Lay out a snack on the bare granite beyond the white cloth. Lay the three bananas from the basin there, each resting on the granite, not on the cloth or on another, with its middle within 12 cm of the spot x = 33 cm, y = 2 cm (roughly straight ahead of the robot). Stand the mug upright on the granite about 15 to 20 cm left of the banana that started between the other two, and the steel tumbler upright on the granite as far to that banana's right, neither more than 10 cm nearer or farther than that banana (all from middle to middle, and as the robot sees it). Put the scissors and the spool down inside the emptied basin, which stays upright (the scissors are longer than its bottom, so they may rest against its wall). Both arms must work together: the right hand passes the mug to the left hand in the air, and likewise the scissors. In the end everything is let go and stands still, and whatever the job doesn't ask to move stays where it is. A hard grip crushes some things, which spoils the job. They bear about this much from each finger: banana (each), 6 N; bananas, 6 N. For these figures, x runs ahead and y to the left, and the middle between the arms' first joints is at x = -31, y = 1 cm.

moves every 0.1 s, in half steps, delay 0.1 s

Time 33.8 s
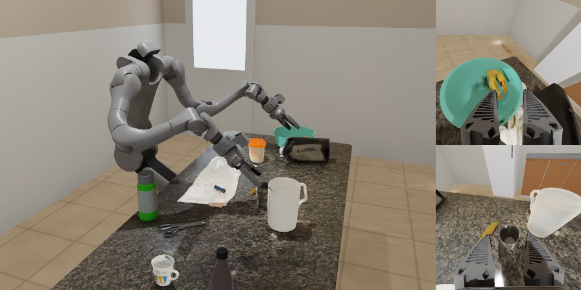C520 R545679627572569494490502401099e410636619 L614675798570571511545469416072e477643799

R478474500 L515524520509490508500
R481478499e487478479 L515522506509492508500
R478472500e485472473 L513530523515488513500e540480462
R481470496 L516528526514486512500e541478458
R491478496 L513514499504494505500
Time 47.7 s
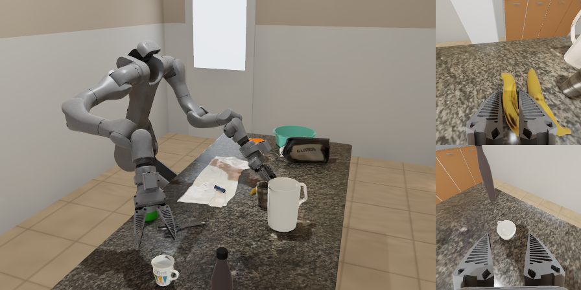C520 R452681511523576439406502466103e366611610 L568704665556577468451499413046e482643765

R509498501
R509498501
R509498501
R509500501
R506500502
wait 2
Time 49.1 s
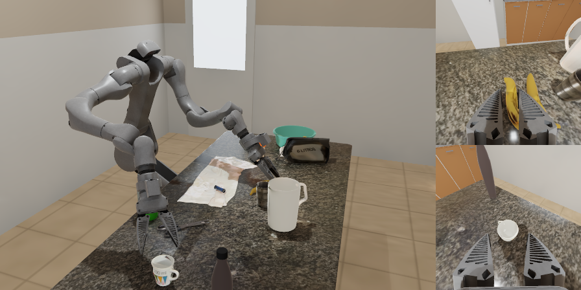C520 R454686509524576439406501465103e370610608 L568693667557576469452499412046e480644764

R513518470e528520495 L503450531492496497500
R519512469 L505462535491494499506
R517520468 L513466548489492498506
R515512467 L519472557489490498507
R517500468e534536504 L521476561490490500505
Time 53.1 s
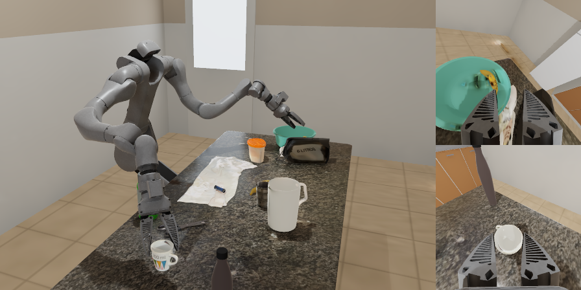C520 R458681500524575439406502466079e382618608 L619669789573568507547457423073e481644785

Re508508503 L524542543496482502500
L523544547498480503500
R501494496 L516524530499488502500e513494477
R501496496 L513520523497490501500e512494472
L515526513494490501500
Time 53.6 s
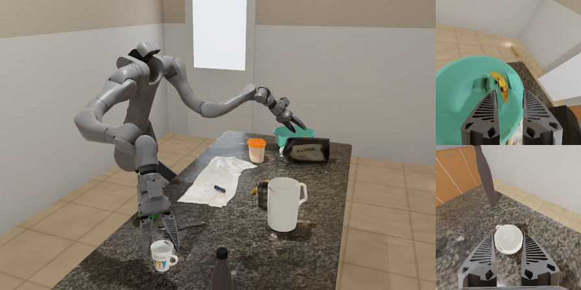C520 R458682500524575439406502465079e382619608 L624679801570570516559457431073e484643783

L515526520497488501500
L510512514500492500500
L509510516500494500500
L509510516499494502500e514490483
L508510517499492502500e514490480
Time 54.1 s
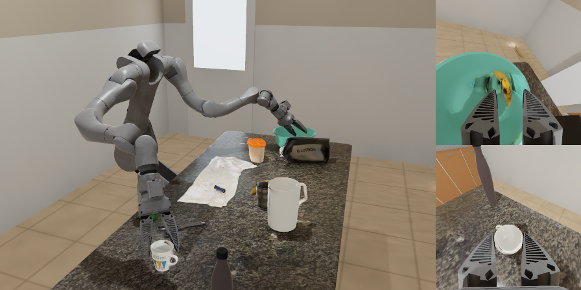C520 R458682500524575439406502465079e382619608 L625685805568571521564457436073e485641781

L512506496
L509506504498496499500
L505504511
L505502511500496500500
L507504512500496500500e509492487
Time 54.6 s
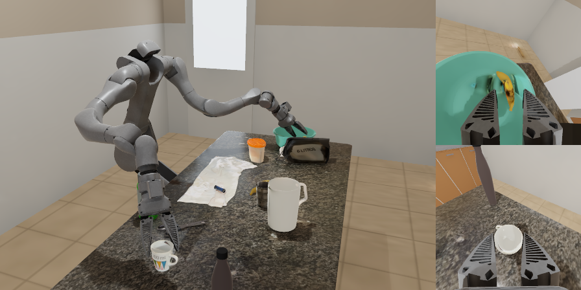C520 R458682500524575439406502465079e382619608 L627688807566572522567457439073e487640779

L507504512500494500500e510492485
L509500494
L505498496
L503496499
L503496499
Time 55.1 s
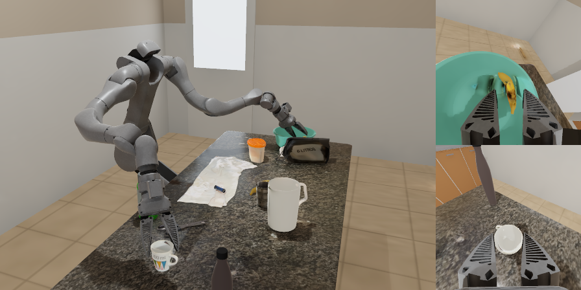C520 R458682500524575439406502465079e382619608 L627689808565572524568457441073e488639777

L503496499
L503496499
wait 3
L510516500495490494465
L517532500490478486465
L522540500489478485482
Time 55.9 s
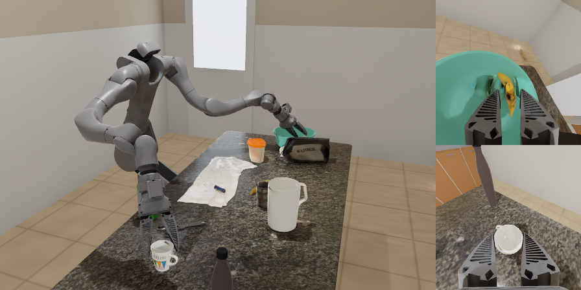C520 R458682500524575439406502465079e382619608 L629690809567570526570454445045e489639776

L524540500491482489500
L523528506495490494500
L522518507
L517512514
L515510513
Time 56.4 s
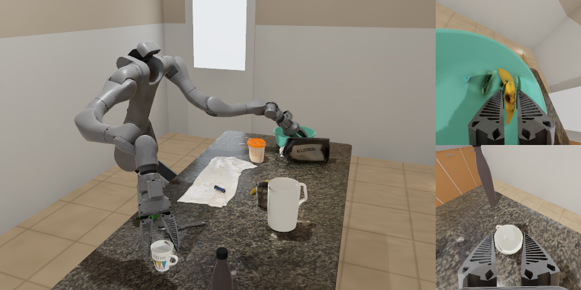C520 R458682500524575439406502465079e382619608 L634698809568567529572447455036e491637775

L514508512
L510506510
L509502508
L506502509
L504500508500500500493
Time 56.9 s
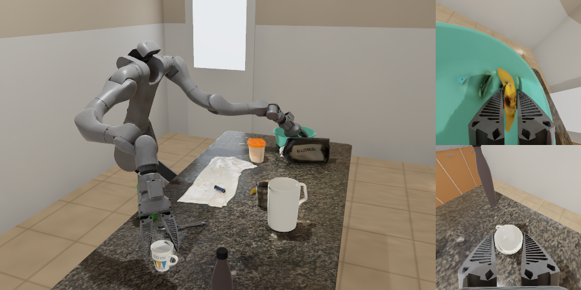C520 R458682500524575439406502465079e382619608 L637701810568567529572447455036e493634778

L503498507500500500493
L502498504500500500495
L502498504
L501498506
hold
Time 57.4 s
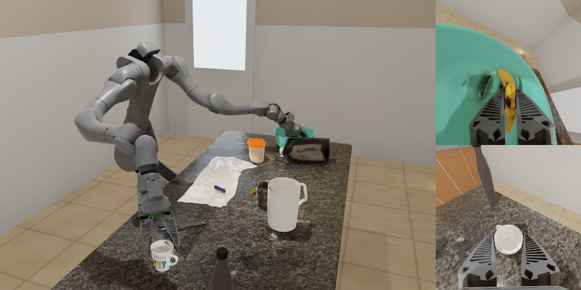C520 R458682500524575439406502465079e382619608 L637701811568567529572447455030e494634779

L492498497501512498500
L483498493501524498500
L471506490499528502500
L470508491499528502500
L472504495500530500500
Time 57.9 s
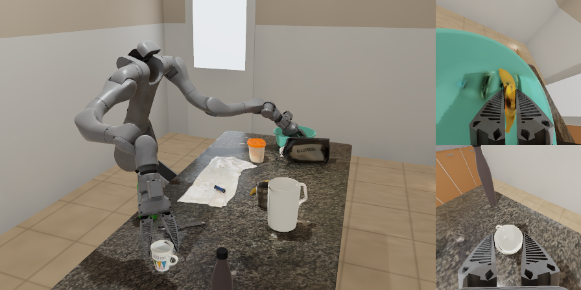C520 R458682500524575439406502465079e382619608 L634699809572567518563446445030e488639782

L471506497502530501500
L480506501502516501521
L491506503501504503521
L498504496499502502512
L499502497
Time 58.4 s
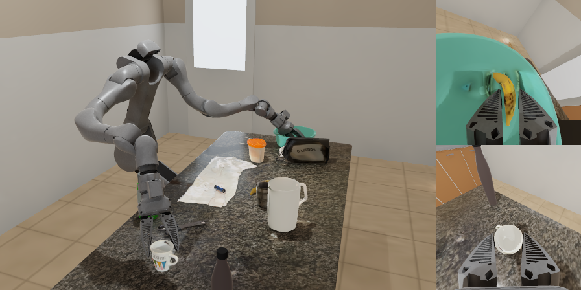C520 R458682500524575439406502465079e382619608 L630700809574567507555447435048e484642788

L501502496
L499502494
L501500496
L485482494502500501500
L467462492503498502500
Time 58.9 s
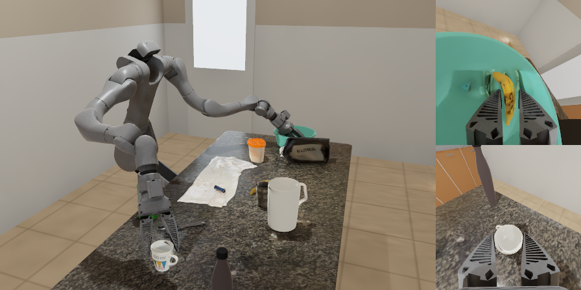C520 R458682500524575439406502465079e382619608 L630699809574567507554447435048e484641788

L469466489511494512511
L480476484518490520511
L496472478523488520514
L499474480523488520510
L501476481521488522514
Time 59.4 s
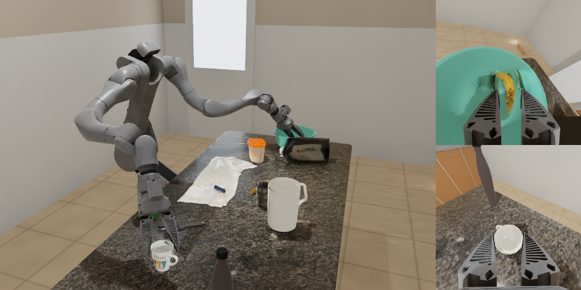C520 R458682500524575439406502465079e382619608 L624693806563575523566465433063e487640779

L500474483521488522510
L505480486512494511506e534466465
L506488492e510488478
L503498492
hold
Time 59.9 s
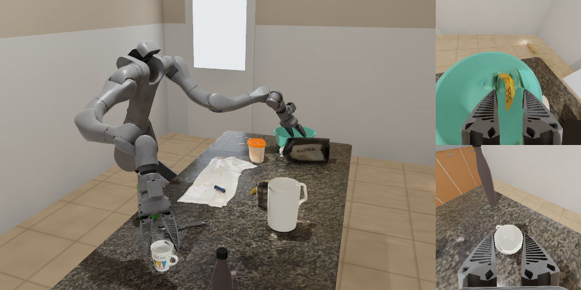C520 R458682500524575439406502465079e382619608 L624689804552578535573481434073e496632772

hold
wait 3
L512518511498498496466
L524538521495494494466
L516528523498494496483
L515518520499496497500
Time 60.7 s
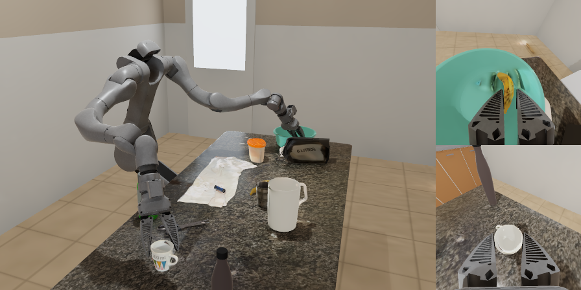C520 R458682500524575439406502465079e382619608 L627694805554577534573477436036e496631774

L520524521498498496500
L514518519
L509514518e512486503
L513514513e514482505
L513508502
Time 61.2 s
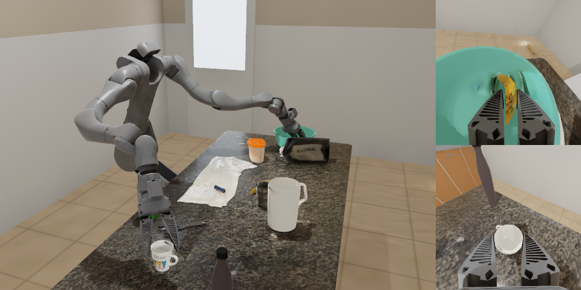C520 R458682500524575439406502465079e382619608 L630699809554577534574476437037e498629777

L510506510
L509508511
L506504509
L505502511
L508504510
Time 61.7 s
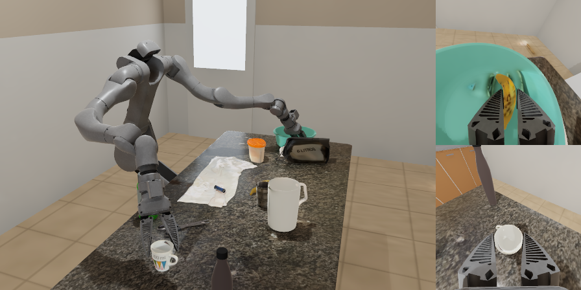C520 R458682500524575439406502465079e382619608 L632701809554577533574475437037e501626779

L506504509
L504500508
L504502508
L499502509500498500491
L494500508500498500491
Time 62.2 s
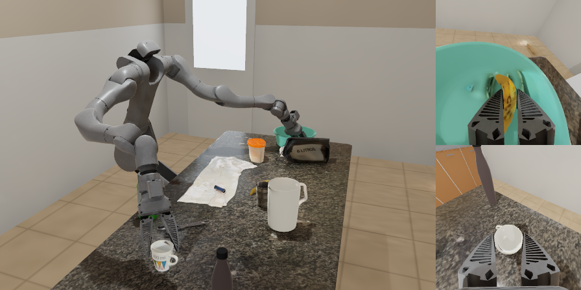C520 R458682500524575439406502465079e382619608 L633703810555577534574475437036e502624781

L494500505500500500494
L494504501
L496504499
hold
hold
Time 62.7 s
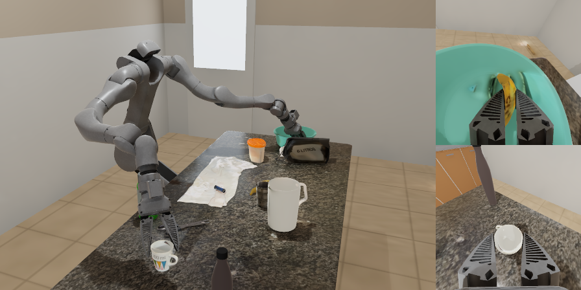C520 R458682500524575439406502465079e382619608 L633702811555577534574475437030e501625781

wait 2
L500486500
L500470500
L498442499496500495500
L496426495494502491500
L491424492487504484500
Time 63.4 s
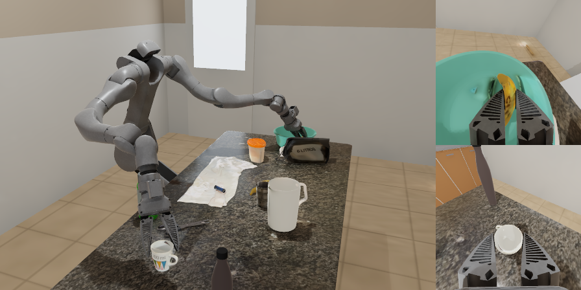C520 R458682500524575439406502465079e382619608 L632694811556576532573472437030e499627778

L486426488480506476500
L482432488479508474500
L481438485479508474500
L483440486478508475500
L483440486476508474500
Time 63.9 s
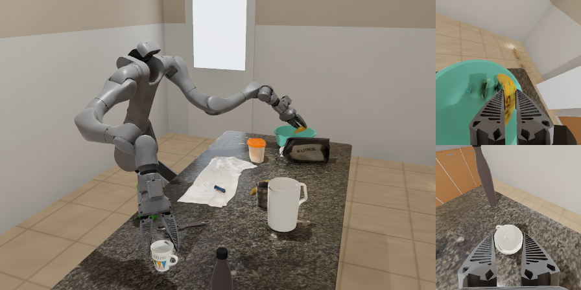C520 R458682500524575439406502465079e382619608 L629676808573567515561447441030e489638773

L485438487478508473500
L483438486479508474500
L490464490489504485500
L498488496
L501496498
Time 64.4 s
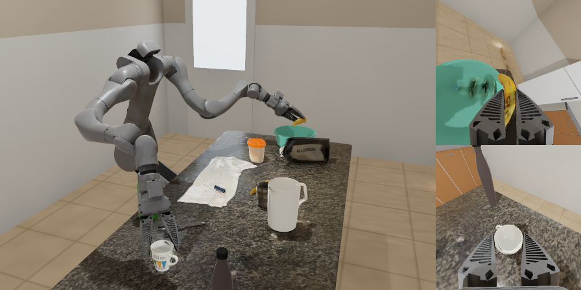C520 R458682500524575439406502465079e382619608 L626663805584554501546428449030e483643771

L502496501
L502496501
L502496501
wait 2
R507498529499492502500 L496492481498504496500
R515496556499484502500 L490488462495510494500
R512508574501480503500 L482490442493514493500
R509512576502482504500 L479488435491514492500
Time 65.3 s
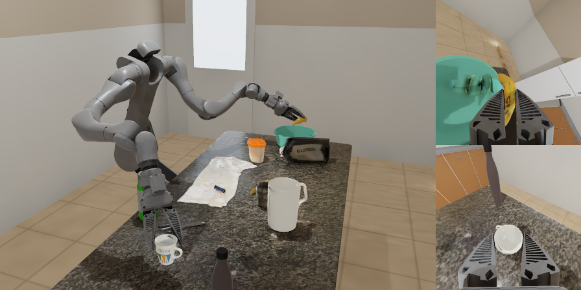C520 R461679506529574440409502459079e379620610 L625661800586550496541425449030e481644770

R510510574502482504500 L480486430490516493500e470520509
R514508575502480501500 L479484432492516494500e472520517
R514508575502480501500 L475498444497514498500
R511508573501480503500 L476502440498516496500
R514504572501480503500 L475502430495518497500e471516514
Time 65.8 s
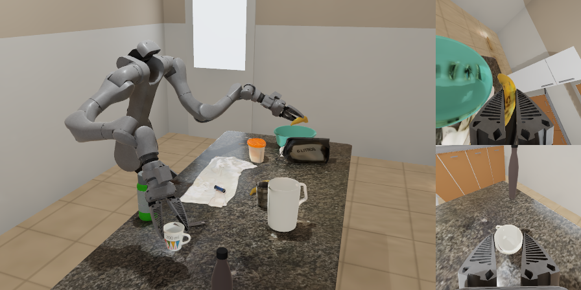C520 R465679524538575446417502444079e370623614 L620656784588543481529419449030e475648771

R514504572502480501500e467496513 L474504429497518498500e471518521
R514502572502480501500e467494513 L472512442500516500500
R512504574502480501500 L473510443500516500500
R514504575502480501500 L472504435500518500500
R515502571499480502500 L473504430500518500500e482510526
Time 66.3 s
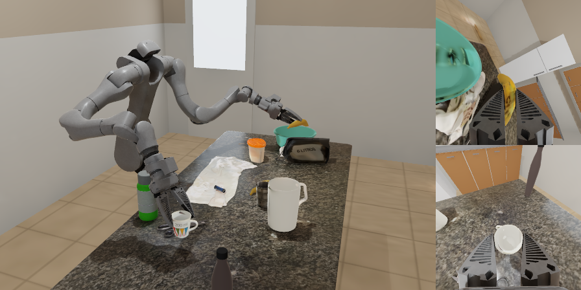C520 R470678542547575454428502431079e364623618 L613656767585541466519417448030e470651773

R516500569499482502500 L473504430500518500500e480510537
R517500570502482501500 L470520448502516504500
R519500571502480501500 L472516445502516504500
R519500571500480500500 L472510435502518501500e491504528
R519500568499480502500 L471510432503518499500e486504539
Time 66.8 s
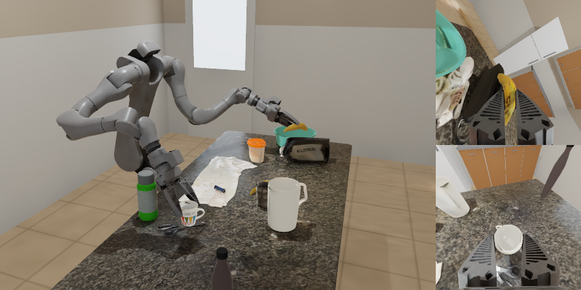C520 R476677559554575462441502419079e360623620 L606655748578540452509417446030e468652777

R519500568500480500500 L472524449506516502500
R521498568500480500500 L471522446508516503500
R521498568501480503500e490482493 L472516438506518502500
R523500569499480502500e492478490 L471518436507516500500e494498544
R527498570500480500500 L471518436507516500500e492496555
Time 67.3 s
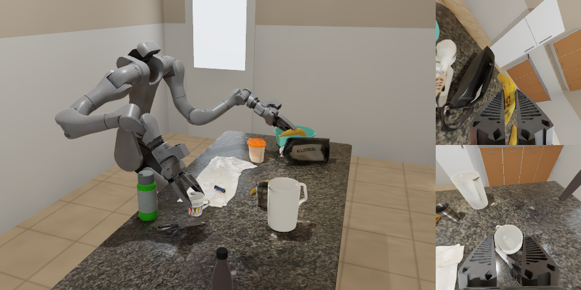C520 R481677576560575472456502410079e358622620 L599658731570542442500419441030e466652781

R525498566500480500500 L473534458512514501500
R526502569500480500500 L474530453514514500500
R526504571501480503500 L473530448514514500500
R526502571501480503500 L473530448513514499500e507488539
R532498570500480500500 L473530448516516499500e512484550
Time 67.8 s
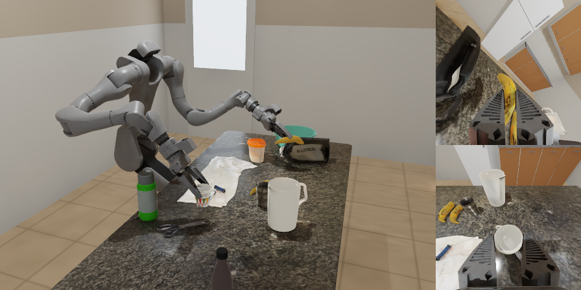C520 R488676592563575482471502404079e359619618 L591663715561547437491425435030e467651788

R532500570500478500500 L477538463518514498500
R534498567498480499500 L477534455518516498500
R534496567498480499500 L476532450519518496500
R535496565500480500500 L477530448522518496500e539472524
R536496564500480500500 L478534451523520494500e546466529
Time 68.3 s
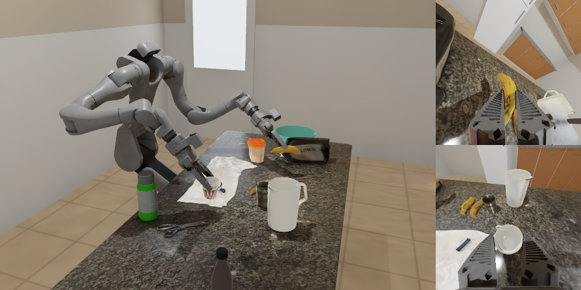C520 R496676610565576494489502401079e364616614 L583672700552556435478436427030e472648793

R537496566500480500500 L490540469526518494500
R537496566500480500500 L491542467527518492500
R540494566499478497500 L487542459527522492500
R539494563499480497500e542486478 L488542460527522492500e555458501
R539494560498480499500e547484477 L490542464528522490500e559452499
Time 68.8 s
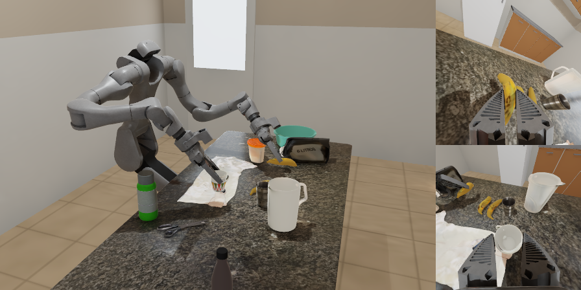C520 R504677626565576506506502400079e372610608 L576684687542568440459455421030e482641794

R547484559499480497500 L499540473527520489500
R549482555498482496500 L503544478523516491500
R546484553497482498500e560476476 L502550479519512494500
R553474551496480495500e568542493 L505544489511506495500
R566462560498478492500e580588511 L508536496505502496500e512484503
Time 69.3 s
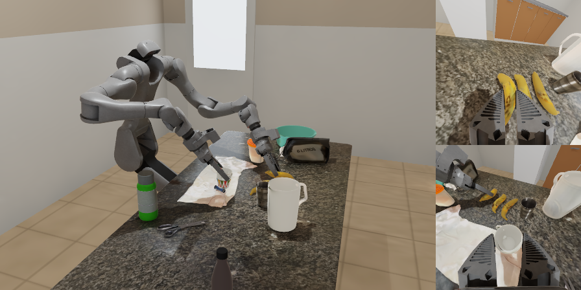C520 R510680642561578516522503402079e384605602 L572697679537577448444473421030e492633790

R572458569500476490500e589590519 L509530504e510486510
R562470569500478493500 L516520509
R546482560501482496500 L513508506499498497515
R537486552501486498500 L508504506501500498515
R528492541501488498500 L505502506501500498510
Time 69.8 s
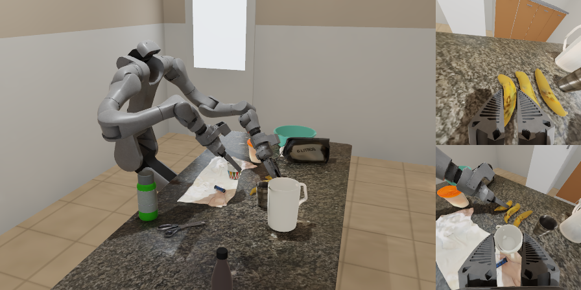C520 R522676657560576526539502408079e401621606 L573703679538577448443475422039e494632791

R517492524501492498500e522490496 L505502506
R511496520500494500500e517484492 L505502506
R517494514498496499500 L505502503
R518494517501496498500 L503502502
R510500517500494500500
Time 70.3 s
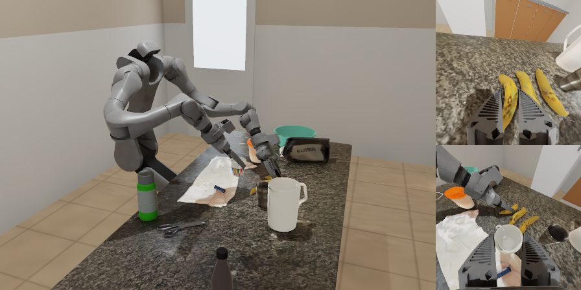C520 R526675663558575530545502411079e408621606 L573703679538577448443475422044e494632791

R504502515e512486493
R505500513e508482491
R514492505499498497500
R510496507
R506500509500496500500
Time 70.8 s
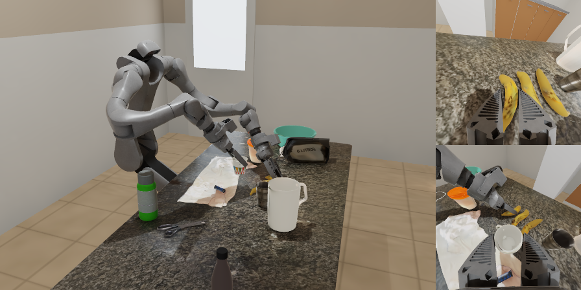C520 R528675666557575532548501412079e411619606 L573703679538577448443475421044e494632791

R503502509 Le507492505
R499502504 Le507492505
R498504503e497490493 L505496503
R497504501e497490493
R504496498
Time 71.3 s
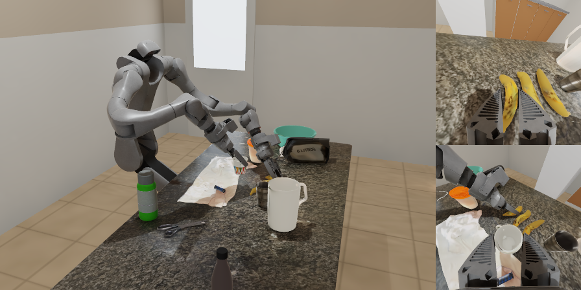C520 R528676667556576533549501413079e412619606 L574703679538577448443476421044e494631791

hold
hold
hold
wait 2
L499458512
L501418523
